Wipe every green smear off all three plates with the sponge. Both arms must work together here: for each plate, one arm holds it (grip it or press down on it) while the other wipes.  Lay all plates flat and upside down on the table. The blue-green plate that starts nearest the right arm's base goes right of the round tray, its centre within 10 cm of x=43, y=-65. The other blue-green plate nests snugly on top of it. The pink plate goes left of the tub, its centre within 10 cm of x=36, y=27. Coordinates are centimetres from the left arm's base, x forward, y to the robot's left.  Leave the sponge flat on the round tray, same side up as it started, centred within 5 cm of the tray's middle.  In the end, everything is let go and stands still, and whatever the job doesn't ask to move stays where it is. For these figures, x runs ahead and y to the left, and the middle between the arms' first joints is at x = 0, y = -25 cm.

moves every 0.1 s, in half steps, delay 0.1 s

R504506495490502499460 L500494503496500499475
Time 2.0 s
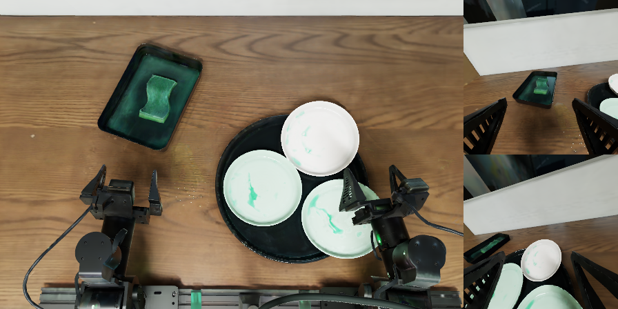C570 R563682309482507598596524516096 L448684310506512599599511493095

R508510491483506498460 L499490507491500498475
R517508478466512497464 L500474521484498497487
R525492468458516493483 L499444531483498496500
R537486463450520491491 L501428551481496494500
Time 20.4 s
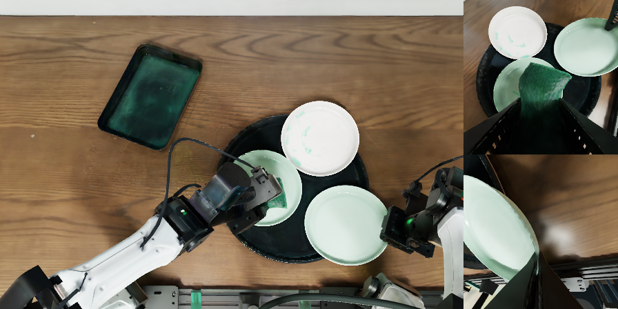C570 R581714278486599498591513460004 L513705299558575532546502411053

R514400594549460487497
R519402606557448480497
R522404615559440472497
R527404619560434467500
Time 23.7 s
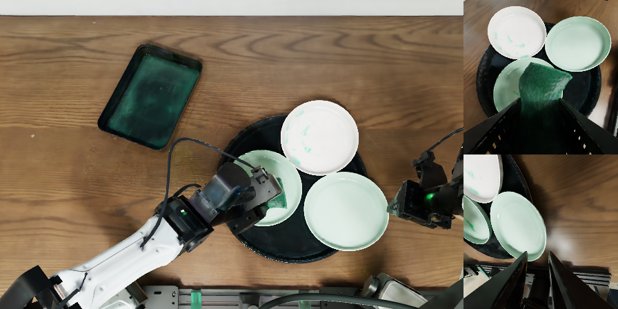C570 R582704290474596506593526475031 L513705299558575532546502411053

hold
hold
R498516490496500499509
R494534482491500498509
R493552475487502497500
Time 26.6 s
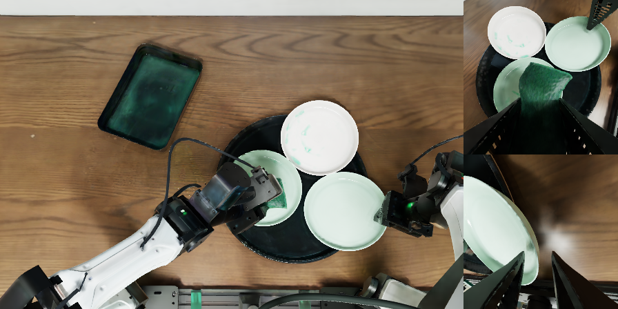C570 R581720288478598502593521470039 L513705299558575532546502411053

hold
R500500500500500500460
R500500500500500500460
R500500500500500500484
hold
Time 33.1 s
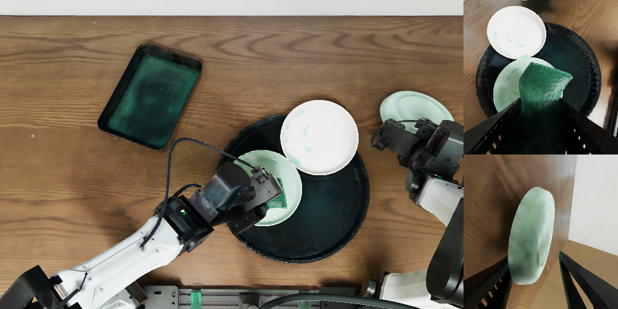C570 R608714341526566571523425561061 L513705299558575532546502411052

R496544489483500507500
R496544486486500507500
R493528481490500505500
R490518472493500505500
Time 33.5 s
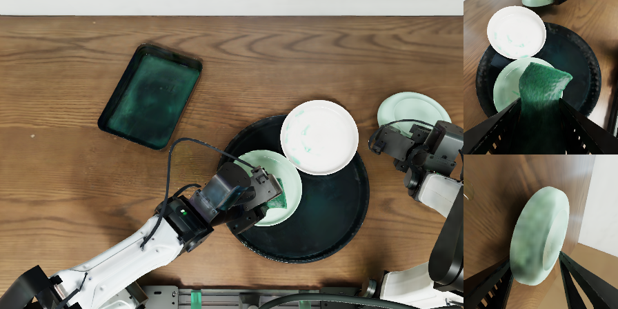C570 R607720339524571566525430567061 L513705299558575532546502411052

R484502460
R479494448495500503500
R479454448
R484418457
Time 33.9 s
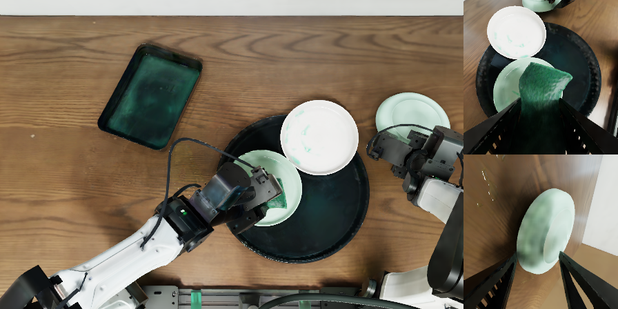C570 R605720333523574563526433570061 L513705299558575532546502411052

R488410471
R495416488507498498500
R502440501507498498500
R503462503507500498500
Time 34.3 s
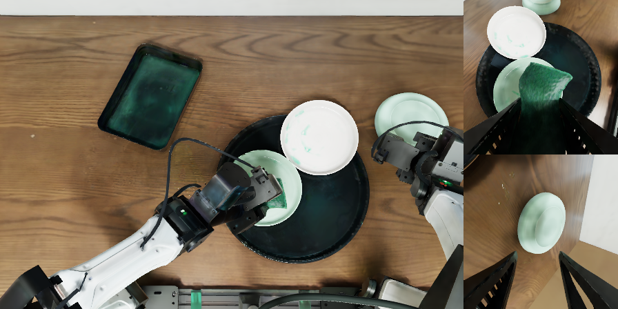C570 R604708329523574563526433570061 L513705299558575532546502411052

R502480501
R501486498
R501486498
R501486498
R501488498
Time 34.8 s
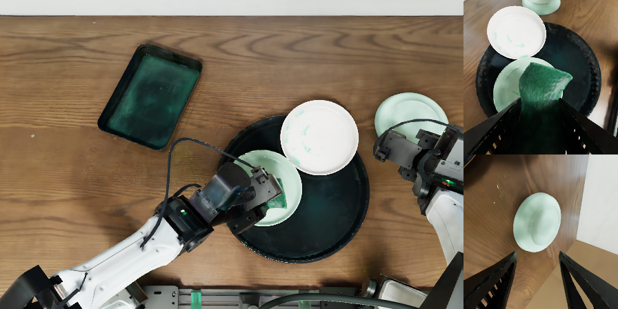C570 R604707330524574563526432569061 L513705299558575532546502411052

R501490498
R500494500
hold
hold
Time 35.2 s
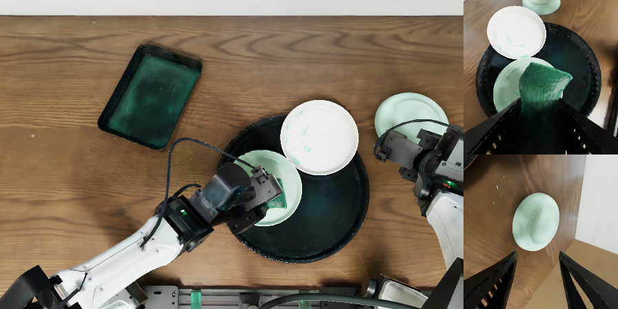C570 R604706329524573564526432568061 L513705299558575532546502411052

hold
R496500502499504510479 L509498511501498498500
R490502502497508519479 L521500521503496497500
R475506507497520537488 L546498548507492495500
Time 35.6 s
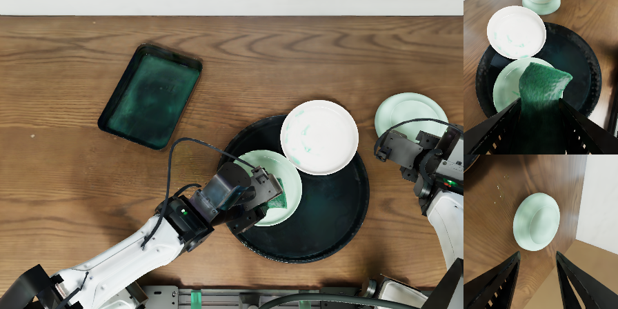C570 R603706329523575562528434569041 L514706299558575532546502411052

R460510510495530554500 L566492571511486494500
R448518514492542570500 L586482596515480489500
R437522517489548580500 L595480604516478488500
R435524517484556582500 L600482605516476488500
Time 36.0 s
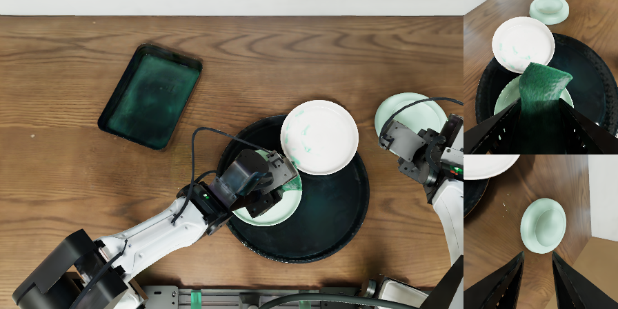C570 R598706329513583554556449566041 L526707313559570540552504415052

R432522518483560581500 L600484605516476488500
R432522518477564578500 L593484600516476488500
R433524516474568576500 L589484593515478486500
R432524518470570572500 L569484570512482489500
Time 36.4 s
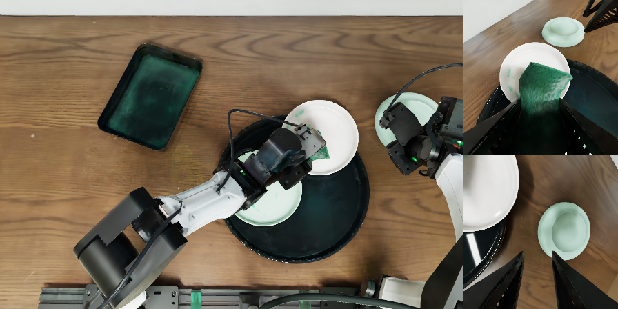C570 R590708330496591541586482548041 L541707329558564550561507421052

R432524515467572569500 L553484552509486489500
R434522515463570564500 L533482529507490492500
R437520512463568558500 L524482515505492494500
R445518511468556546500 L518482507504496495500
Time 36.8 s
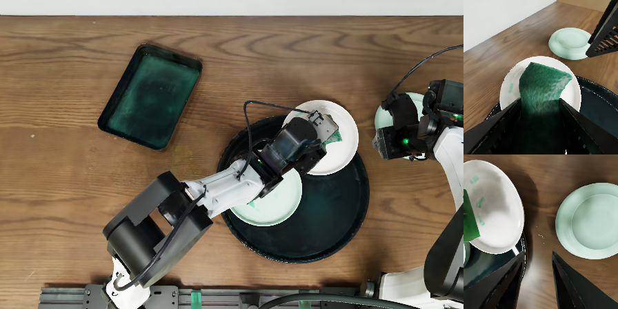C570 R581710331481594528598515516041 L546707335557561555565507424052

R455518509474544536500 L517482504505496497500
R469516505483528525500 L517484504
R477516502490516518500 L517484504
R480516499492508512500 L516486503
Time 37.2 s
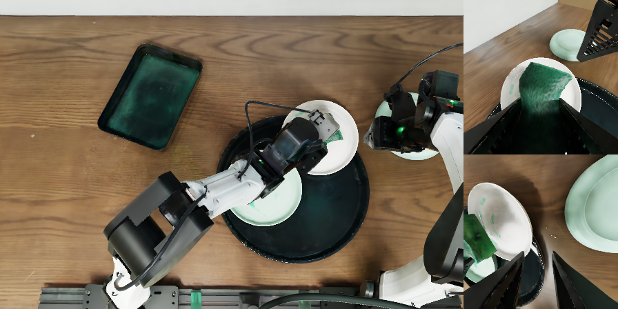C570 R578710333475594524596526497041 L547706336557560556565508425052

R483516498494504510500 L507492504
R483516498495502509500 L502498501
R483516498495502509500
R486516498495500506500
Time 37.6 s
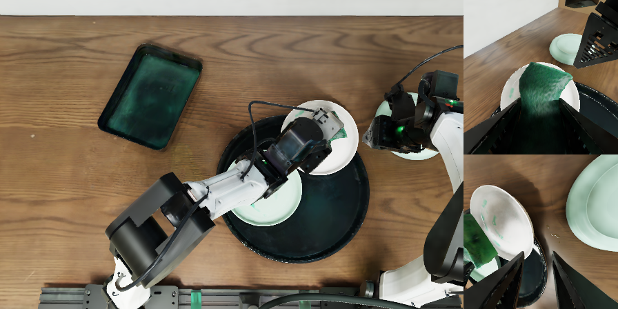C570 R576710333473593523596529495041 L548705336557559557566508426052

R491512498
R496506499
hold
hold
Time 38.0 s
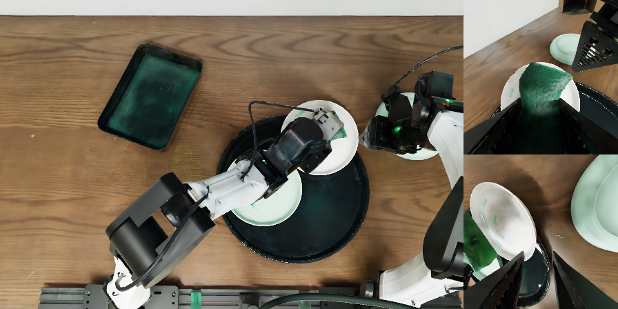C570 R575712332471593522595530494041 L548705336557559557566508426052

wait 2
R495514496499500502500 L499506502
R491526495497500503500 L499510504
R484538497496500505500 L498518509
R480550493493500505500 L497524513500500503500
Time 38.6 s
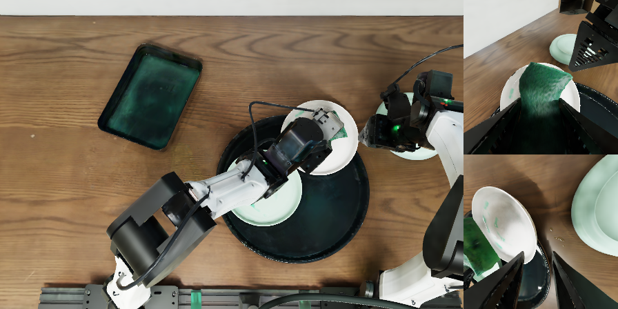C570 R575713334471593524595531496041 L548706336557558557566508426052

R481552491493500505500 L495522512
R484550488492502503500 L494516513
R486544488493502502500 L495504512
R486542488493502502500 L495500509
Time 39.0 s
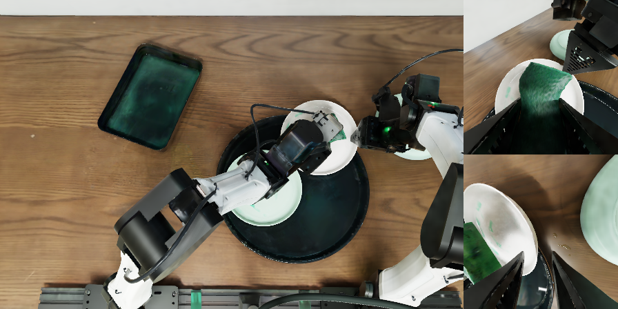C570 R572719336470592524595532496041 L549710337557559557566508425052

R489536485493502502500 L495498509
R493532483492502501500 L496498507
R497518492496502499500 L496496507
R500506500498500499500 L496498507
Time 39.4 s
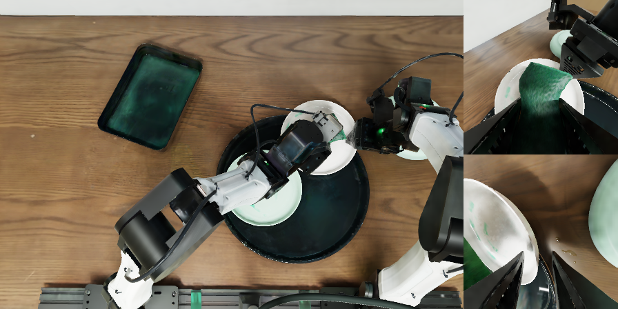C570 R571722337470592523595532495041 L549710337557559557566508425052

L496498507
L496498507
L496496507
L498498506
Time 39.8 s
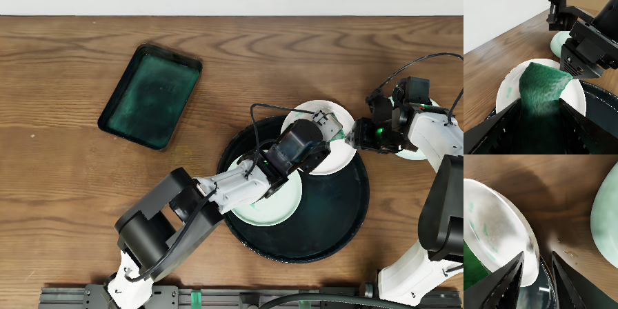C570 R571723337470592523595532495041 L548709338557559557566509426052

hold
hold
hold
hold
R503500500500502500460 L503510503
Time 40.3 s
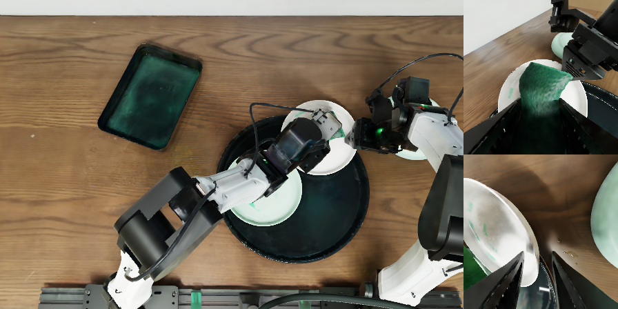C570 R571723337470592523594532495041 L548709338557559558566509426052

R501500498500500500460 L509518505
R501500498500500500484 L511532509500500503500
R504502498500502497495 L514542512
R506502500500502497495 L511544512
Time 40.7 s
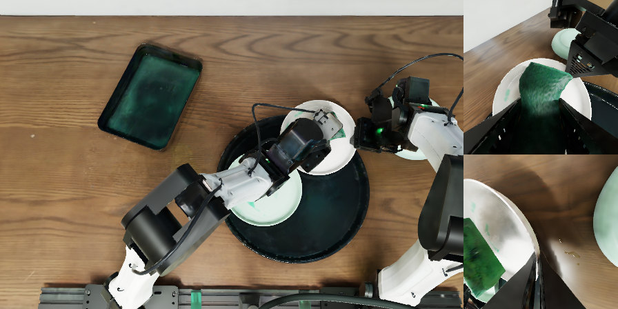C570 R570722337468592523594534495006 L550714339557559557566509425052

R504502498500502497495 L508542509
R504502498 L505538510499500502500
R504502498 L506536511
R504502498 L505528510499500502500
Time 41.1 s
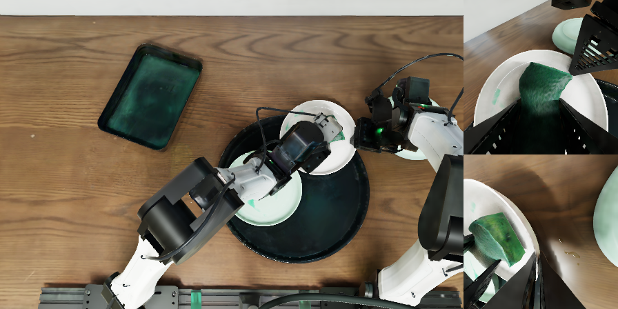C570 R570722337468592523594534495006 L552720341557559558566510425052

R504502498 L500532506
R504502498 L486534501496488499500
R504502498 L476534500492478493500
R504502498 L476540482494470495500
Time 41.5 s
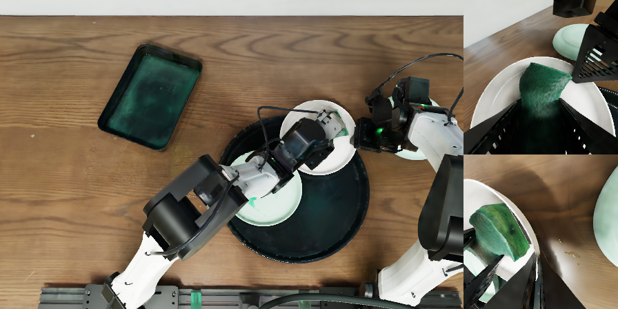C570 R570722337468592523594534495006 L553718344558555560568509427052

R504502498 L480546462496464499500
R504502498 L490548460493464508500
R504502498 L505550457490470515500
R504502498 L503542481486478517500
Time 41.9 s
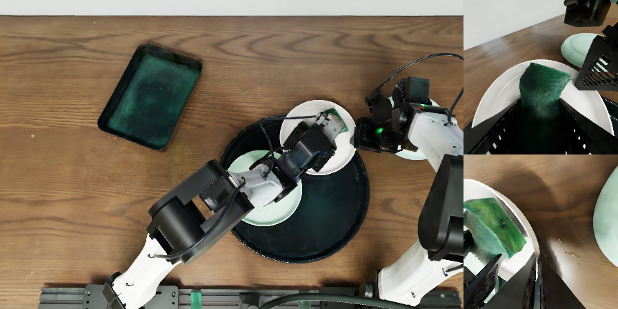C570 R570722337468592523594534495006 L553719342548554569578509439052

R504502498 L503534503483484514500
R503502497 L490528515481494507500
L478526526483502501500
L466528521487512497500
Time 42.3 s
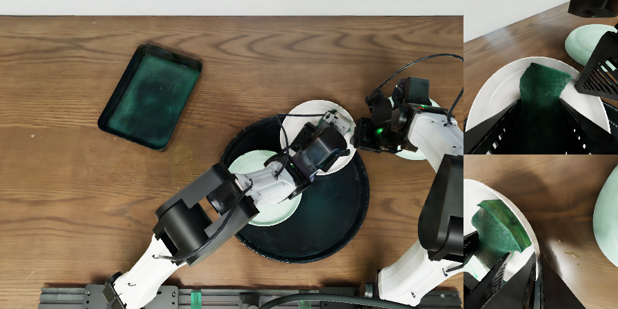C570 R570723337468592524594534495006 L555720344544560567580508440052

L456530517492518493500
R501500496 L456534496500522497500
R498502490 L454538476506524502500
R498502493 L466540460509526514500
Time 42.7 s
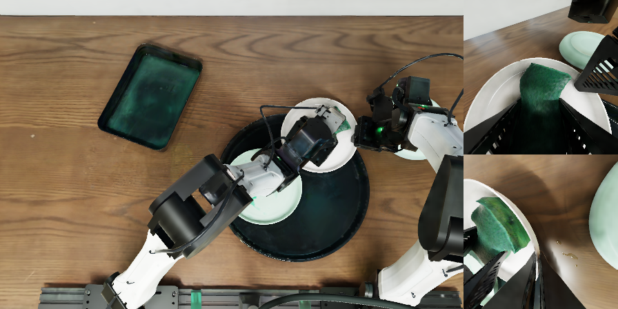C570 R571722338470592525594533494006 L554719345558553562572502431052

R498502493 L479544448509528523500
R498502493 L495544451502530531500
R500502494 L505540454497534534500
R500502494 L508532473493534526500
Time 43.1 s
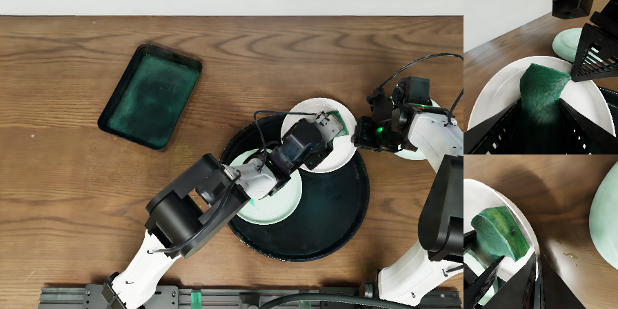C570 R571723337470592525594533493006 L554720343560555559563513423052

L506526487490536518500
L494526498491532511500
L484526510493528508500
L475530507495518506500
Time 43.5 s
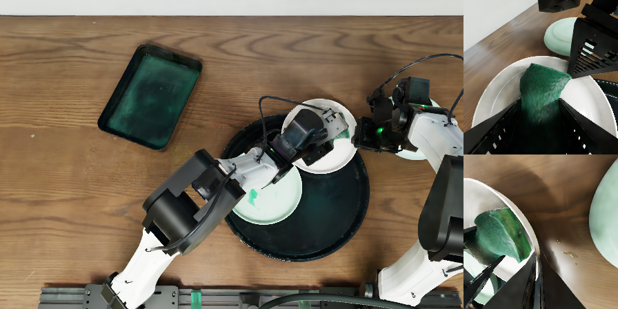C570 R571723337470592524594533493006 L554719344565559548550514415052

L466530505495508506500
L465532491495496506500
L466536478493486505500
L477538469492476503500
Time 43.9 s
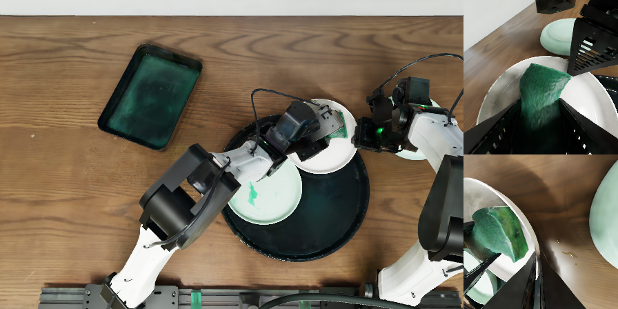C570 R571723337470592524594532495006 L553719345568557545546514412052

L487538463488468505500
L485536474488460505500
L482536481485458502500
L476524479486468504500
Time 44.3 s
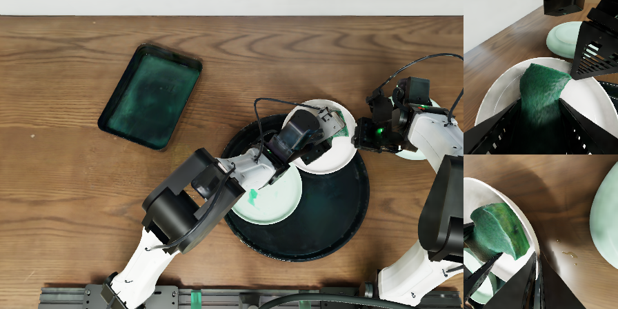C570 R571723337470592524595532495006 L554719344562556554558513420052

L473512476489478504500
L464482469490484505500
L458454460492488503500
R500498503 L445434447492492503500
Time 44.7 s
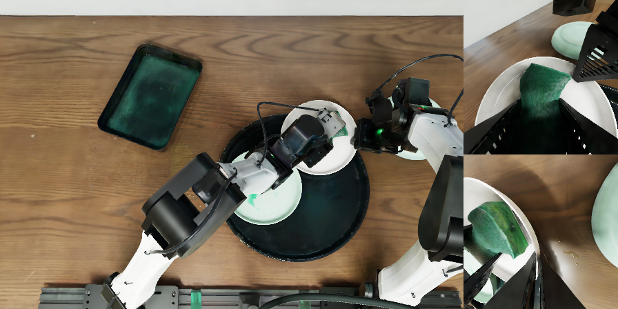C570 R570723337469592524594533495006 L551719342557560556564510424052

R502498504 L443416440496494499500
R502498504 L425424424493496499500
R502498504 L409448413489498504500
R502498504 L392478401483498507500
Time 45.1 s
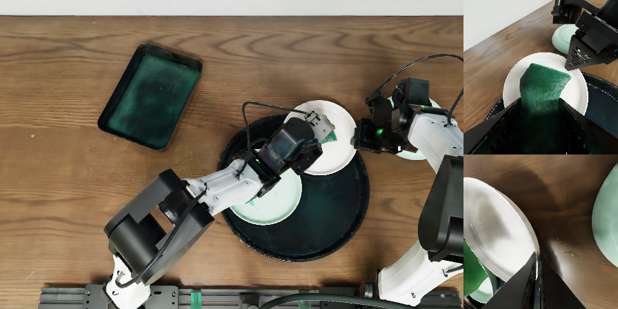C570 R570723337469592524594533495006 L540708333554564555565509425052

R502498504 L385494397481500507500
R502498504 L390498401479500506500
R502498504 L393496410480500504500
R499498504 L420498428485500502500
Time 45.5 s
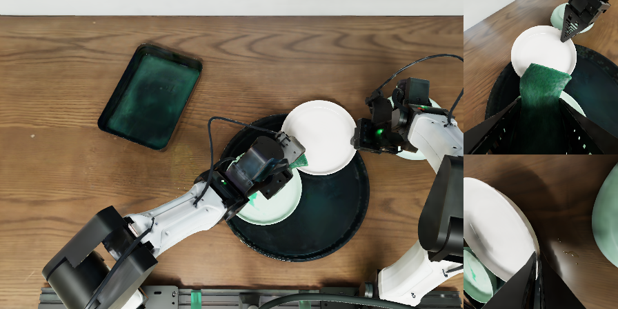C570 R570723337469592524594533495006 L522707318550572547564505424052

R500498503 L441500443489500501500
L466506463492500501500
L475510473494500500500
L483510480
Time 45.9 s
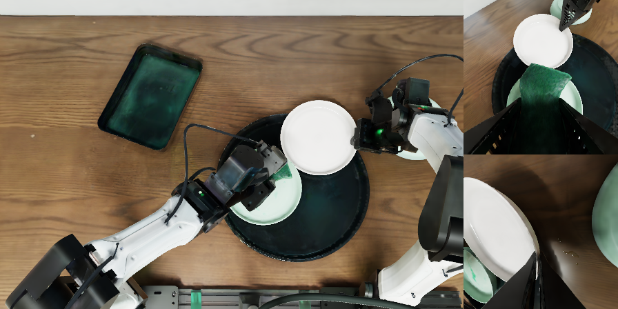C570 R570723337469592524594533495006 L516706313550574545564503423052

L483510480
L485508481
L485508481
L489504488
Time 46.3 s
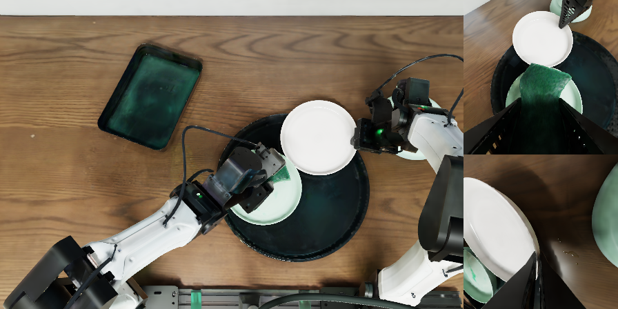C570 R570723337469592524594533495006 L515707311550574544564503423052

L495502493
L497502495
L497504497
L497504497
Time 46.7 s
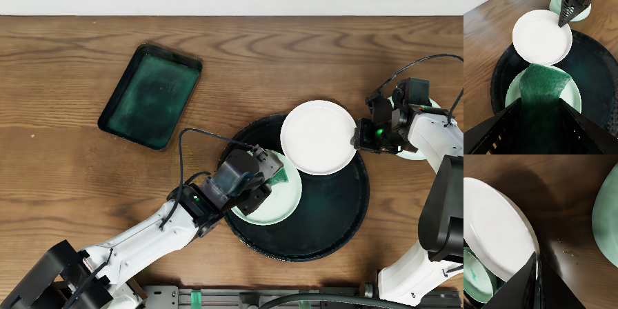C570 R570723337469592524594533495006 L514707311550574544564502423052

hold
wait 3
R500498503500500500527
R500498503500500500527
R499498504502498501519
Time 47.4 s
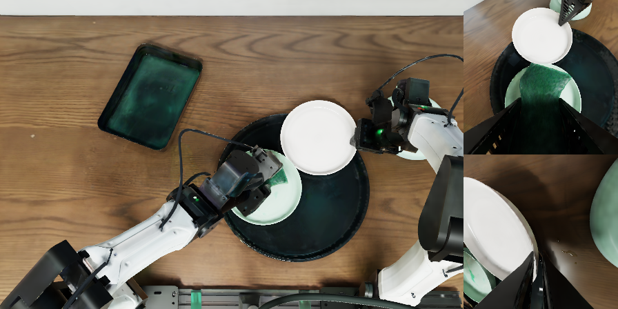C570 R572724336473594522596529494031 L514707311550575544564502424052

R489494506503498508500
R486494507503498508500
R486494507503498508500
R496476507506498508500
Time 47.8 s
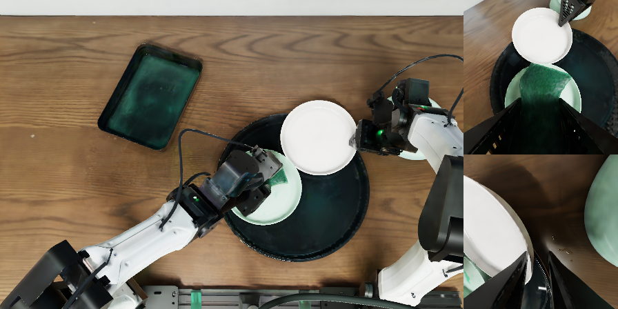C570 R572724336473594522595529494031 L514707311550575544564502424052

R508458509509500505500
R508438499507500504500
R508420494509498502500
R470430471505492504500
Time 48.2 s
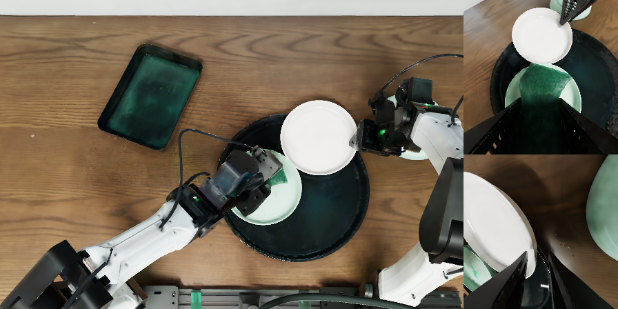C570 R572719333470593520594532492031 L514707311550575544564502424052

R435452449498486509500
R400482426488482511500
R373508405480480514500
R371522401475484513500
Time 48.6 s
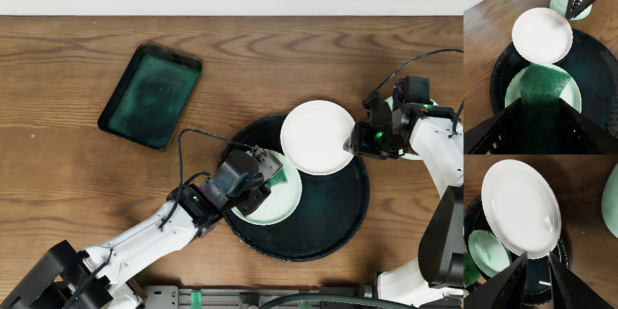C570 R559713325466593514594535500031 L514707311550575544564502424052

R380522404474488512500
R408516423479494509500
R435510438483498507500
R466506460489502504500
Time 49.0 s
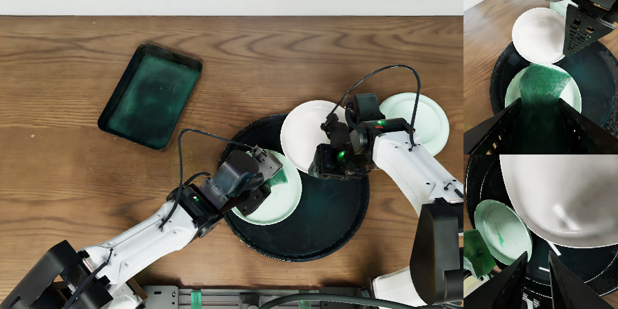C570 R543716313462592501592538503031 L514707311550575544564502424052

R484502473495504503500
R493500481
R496500483
R495500485
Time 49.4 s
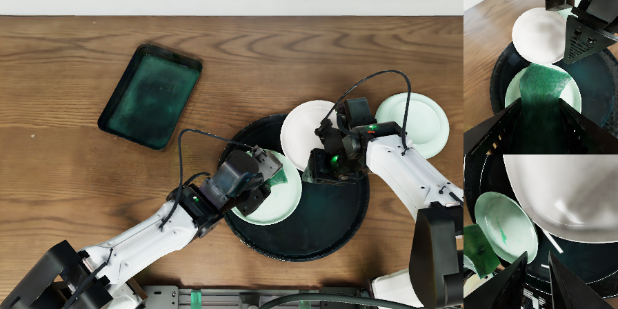C570 R541716311461592500592539501031 L514707311550575544564502424052

R495500485
R496500489
R497500495
hold
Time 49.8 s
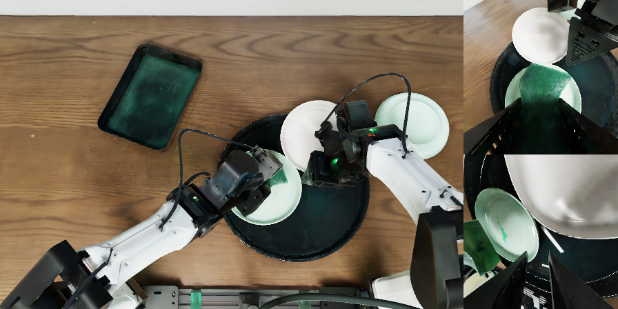C570 R541716310461592499592539501031 L514707311550575544564502424052

hold
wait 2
R497518497497500500500 L500502500
R494536495496500502500 L500506500
R490548494494500500500 L500514500
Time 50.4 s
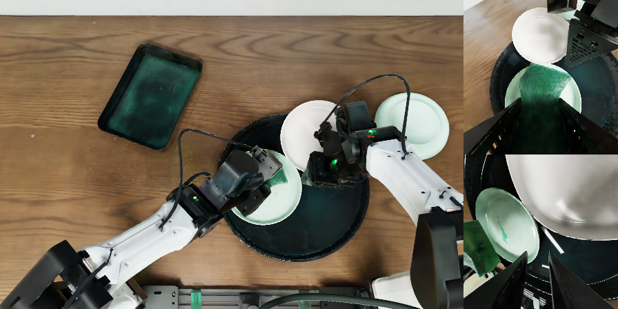C570 R540717310460592501592540502031 L514707310550575544564502424052

R488556490492500501500 L502522501
R488556487490500499500 L502528501500500503500
R488554487490500499500 L500536500
R489544488490502499500 L500536500
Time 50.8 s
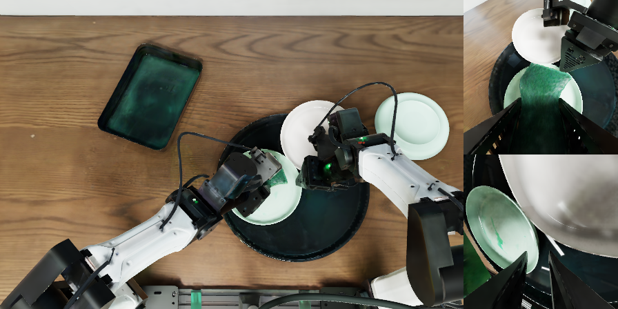C570 R538724310459591502591541503031 L514709311551574545564502424052

R491538489490502496500 L498532499
R495522493494502498500 L500522500
R500508497498502499500 L500518500
R504506498 L502516501
